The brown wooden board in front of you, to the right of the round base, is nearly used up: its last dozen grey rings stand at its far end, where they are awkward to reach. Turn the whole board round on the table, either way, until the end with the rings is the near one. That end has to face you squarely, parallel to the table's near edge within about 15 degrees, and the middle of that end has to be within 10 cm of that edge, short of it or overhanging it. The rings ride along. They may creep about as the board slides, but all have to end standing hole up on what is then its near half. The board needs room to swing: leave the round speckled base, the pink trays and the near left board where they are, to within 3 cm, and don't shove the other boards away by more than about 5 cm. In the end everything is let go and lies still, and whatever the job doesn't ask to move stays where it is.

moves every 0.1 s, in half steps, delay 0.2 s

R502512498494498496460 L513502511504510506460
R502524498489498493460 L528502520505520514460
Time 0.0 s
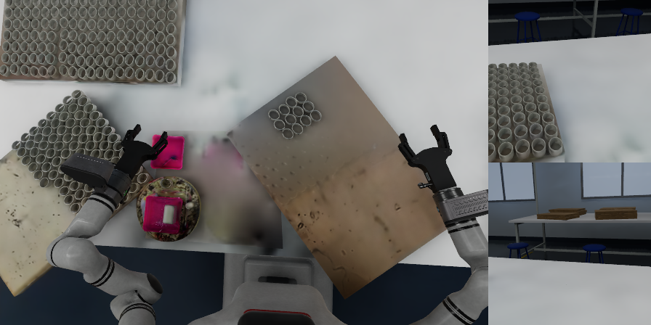C583 R581697279475529592597501526066e573684160 L423696282524559577596498472066e422682185

R505540492481496486460 L550504532508534523460
R507550487475492482466e555480492 L561506541512544531466
R514552479474492480478e563476489 L565508537514546531478e474484522
R526550470474494478495 L565508535514546531494e472482524
R527550462474494478500 L558516529511546533500
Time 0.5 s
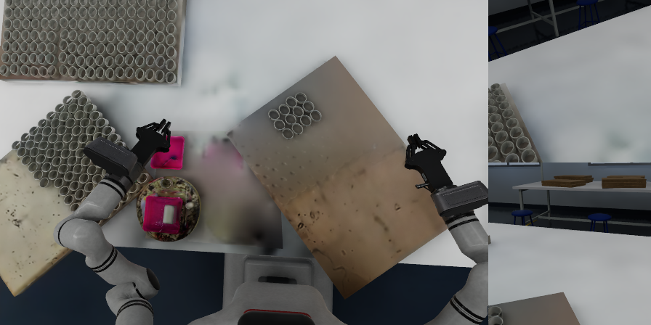C583 R582707277475547584595496530000e580682160 L436698290535559573580522444000e420680190

R523550458474494480500 L560516525513546533500
R526546452474494480500 L557520521514546531500
R530544448474492480500 L555524516512546531500
R537540443473492482500 L549526514512546531500
R539538437471494482500 L547526514514546531500
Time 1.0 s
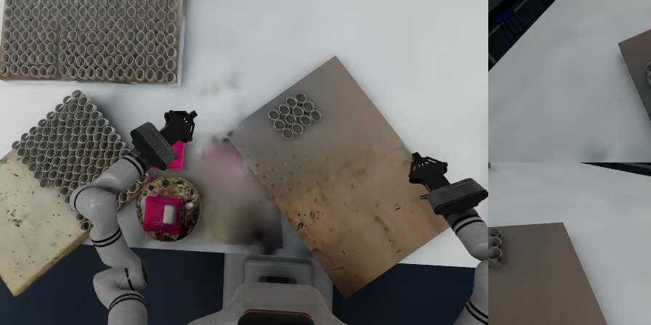C583 R589720265482570569592488537000e590677159 L451705295545564562538549421000e416676198

R544536429472494480500 L541530511511546533500
R546532423472494480500 L541532509511546533500
R551528418471494482500 L535532509514546531500
R551524416473494482500 L532536507512546531500
R555518412474494480500 L525536508512544531500
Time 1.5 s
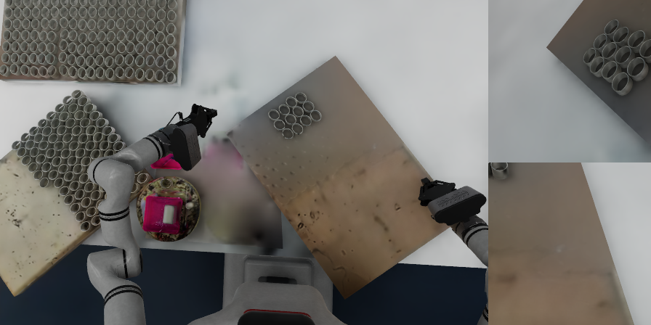C583 R599729247491587548587484546000e597672157 L462714297549573549485562423000e416670207

R557516408472494480500 L525536510514546531500
R562510405471494482500 L521538510513546533500
R562504401471494482500 L519538512511546533500
R557500408475496482500 L513534513512540529500
R553498416477496484500 L511528513510534525500
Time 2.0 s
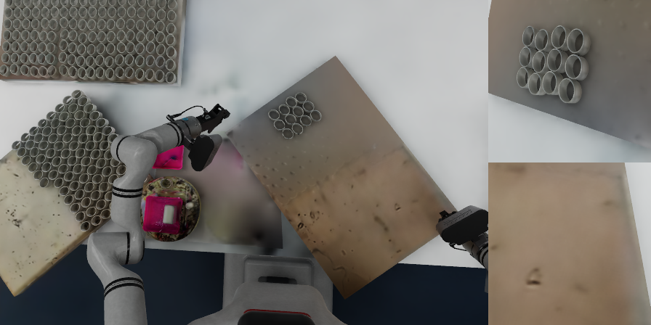C583 R614733223504597525582482555000e603665152 L467726298543582537437557447000e420664216

R539496435483496489500 L509522509507526519500
R530494454489498493500 L509514509505518512500
R514496477494498496500 L506508504504510506500
R507498491 L502502502
hold
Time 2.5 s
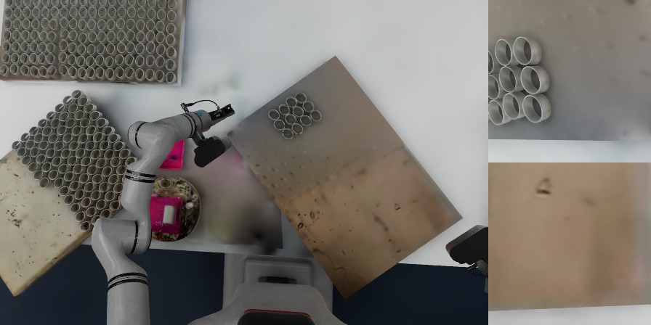C583 R622732209512598513579483559000e605659148 L469731301538586533420549466000e425660222

hold
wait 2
R499518508504500504500 L501516508504502496500
R499536516509500507500 L501534514509504491500
R493554513515502511500 L502556500503500490500
R491566509515502513500 L505568490499500492500
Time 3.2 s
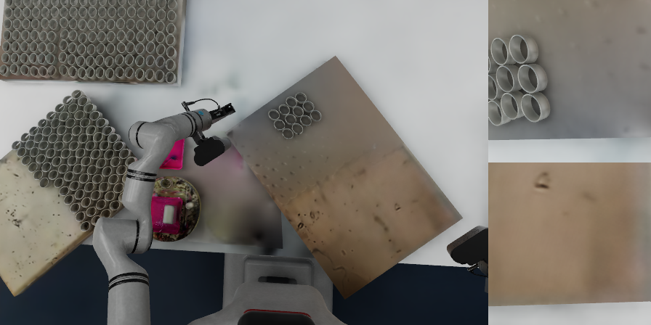C583 R623735211510598516579482559000e604660147 L469734303541584536420552470000e426661222

R485548513509504511500 L516548481492500493500
R478522524506502506500 L524522476489498493500
R486506529 L522502478491498493500
R492502525 L508502475488496497500
R498500526500496500500 L500502474488494499500
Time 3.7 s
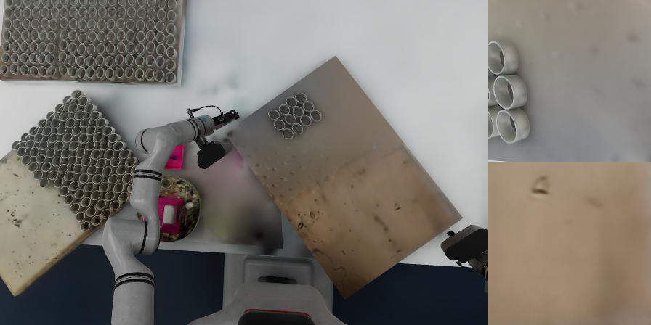C583 R620744215504597523580483558000e600665146 L472744298546583531424555466000e428663221

R500500528500492500500 L496502472488494499500
R505498537500490500500 L493502461482490501500
R506498547502488500500 L492506449474488504500
R505496559504484500500 L491506439469486510500
R501494566506482502500 L491504435465484513500
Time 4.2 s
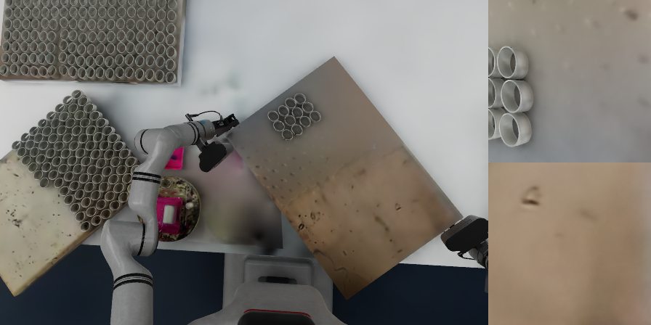C583 R622745220504598521576483563000e603665153 L470743292543587525428549451000e427663221

R500492572506482502500 L493502431465486515500
R498492578508480503500 L495500431467484517500
R497492584508478503500 L498498430477482512500
R497490588508478505500 L500498426485482507500
R495490592508476503500 L500504418486482501500
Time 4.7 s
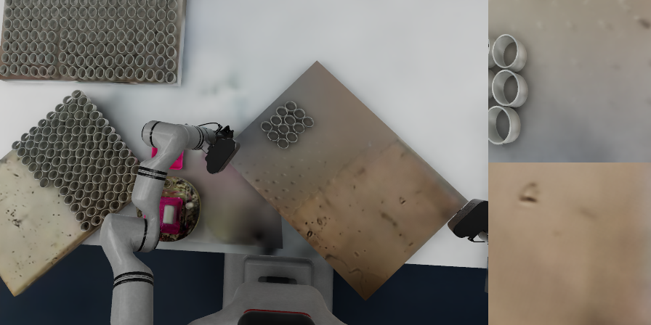C583 R627746232502598521565483574000e607663165 L465743279526596508435524428000e428662221

R491490592510476503500 L503506416486482501500
R487490591510476503500 L507504416486480501500
R483490589510478503500 L511504417486480501500
R479488591510476505500 L514504419486480501500
R477490588510476505500 L516502421488480499500
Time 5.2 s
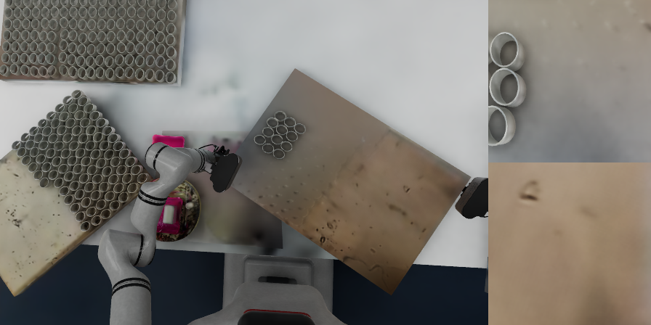C583 R630745249499597523547480586000e609659181 L462743261520598504451514414000e423670212

R473488590516476501500 L520500421488482499500
R471488590522476498500 L522502422486482499500
R467492584526476496500 L528500424486480499500
R463494581526476496500 L530500426486480499500
R460494579528476496500 L534498428486482497500
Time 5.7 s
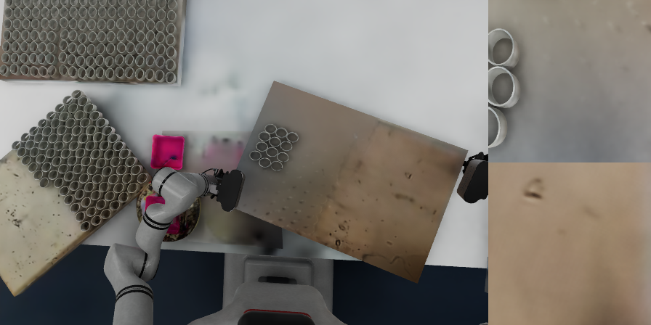C583 R630744267499594535525467591000e607658192 L463743244516599498470503405000e423676203

R458494575530474496500 L536498431486482497500e496508480
R456496571531474494500 L537498433486482497500e491504485
R457500565529476492500 L537494439488482495500
R453500562521476488500 L539496439488480495500
R451500562513478483500 L545496437486480495500e503508484
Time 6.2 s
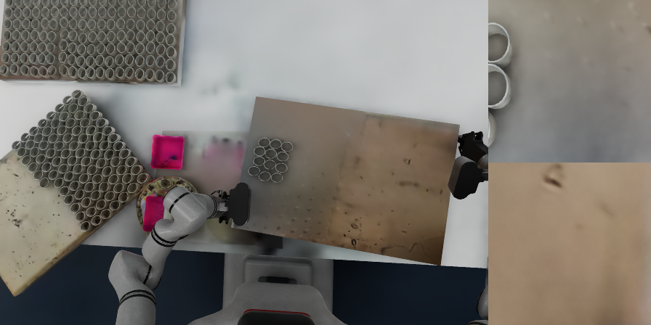C583 R626742285498582557497443582000e603662192 L467743227515598490490491401000e424679198

R449500560508476481500 L547496443488482495500e497502492
R447498558503478482500 L544494453491486493500
R452500544501484486500 L541494465493488491500
R457502533501486490500 L538496473494492494500
R491490517500492494500 L505482486498496498500e471484514
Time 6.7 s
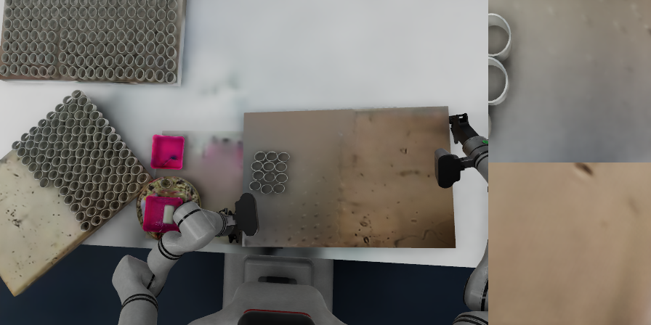C583 R621741298504578562473441576000e600664196 L474743213517597482507481402000e424680195

R517476509500496496500 L476470494500500500500e448472526
R526448506499500492500 L468448501501502510500
R528426506499502490500 L470432502501500518500
R508444481488508503500 L494446524506514506500e497462566
R498470452476520520500 L505468542510526497500e479454559
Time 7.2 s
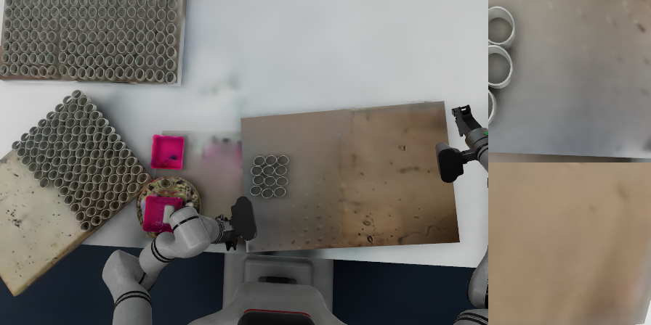C583 R623732301508578562467443575000e601660198 L470733211512597481512480403000e420676201

R485480437472528526500 L501480566514530495500
R479478432472534528500 L504484575517534493500
R476486418474538524500 L509486589521538492500
R473486408480544521500 L510488597523542492500e485450541
R474496396481546517500 L510492603523544494500e491452539
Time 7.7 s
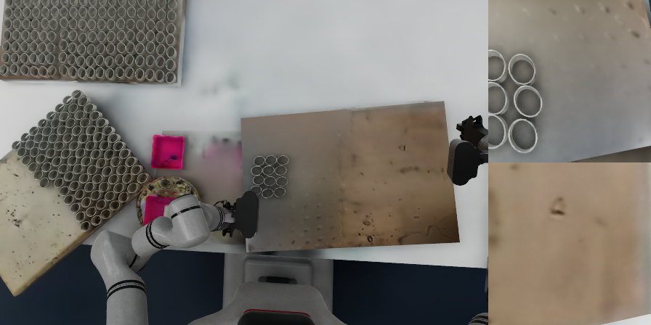C583 R619727284503591541503459591000e606655197 L472727228514599490479493402000e419667213

R479502390481548515500 L508494607524546496500
R474504394483546513500 L512496605524546496500
R472508391483548513500 L510498605526546496500
R472508391483548513500 L510500605526546498500
R472508393485548511500 L510502603526546500500
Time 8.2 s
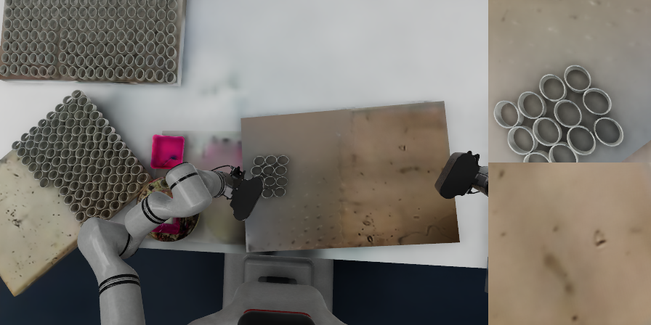C583 R612726256504597524549477584000e608659186 L475726254518598505439515422000e419657221

R470510395489548507500 L512502603528546502500
R470510397489548507500 L510502601528544502500
R472512395491548507500 L512502601528544502500
R472510397494548506500 L512504601528544504500
R470512393496550506500 L516504598528544506500
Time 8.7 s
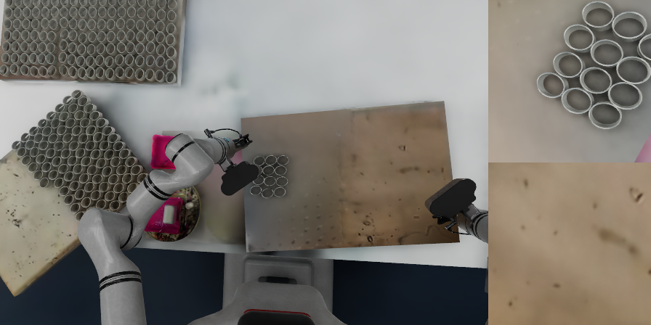C583 R605728230505599513583489555000e605665172 L478728282522595520412529463000e424652227

R470512395498550506500 L518504598528544506500
R472512403496544506500e476506422 L519504588530538504500
R474510418496538506500e483492430 L518502576530530502500
R484504443496526506500 L514504549524520502500
R489504461494518506500 L509502533518510501500
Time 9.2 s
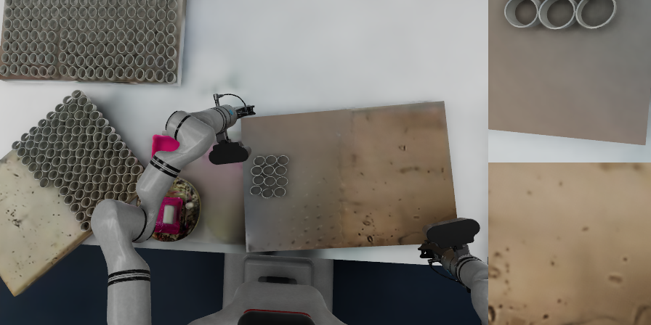C583 R598730205505600507599494516000e599670155 L481729306528589536404527507000e431650230

R493502483496508504500 L503504512510506501500
R496500496e509488493
Re511488493
hold
hold
